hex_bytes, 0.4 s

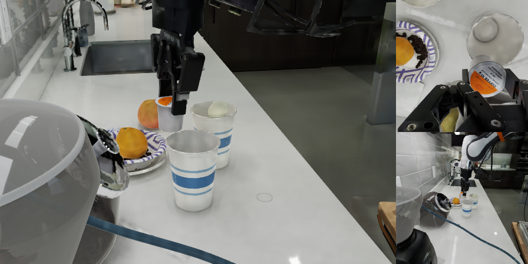R -41 235 633, -9 100 -1, 44 3 -90, 49. Camera 413, 0 41 91, 100 0 0

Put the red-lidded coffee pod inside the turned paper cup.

87084F81C7F883482AE84
